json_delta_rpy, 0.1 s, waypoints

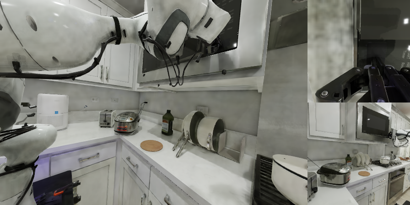R 600 -494 627, 100 -6 2, -2 1 100, 0. Camera 136 -618 381, 69 72 -3, 72 -69 7

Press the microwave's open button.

{"arm": {"position": {"x": -0.2, "y": 7.1, "z": 0.0}, "rotation": {"roll": -0.2, "pitch": 0.9, "yaw": 0.4}, "grip": 0.00}}
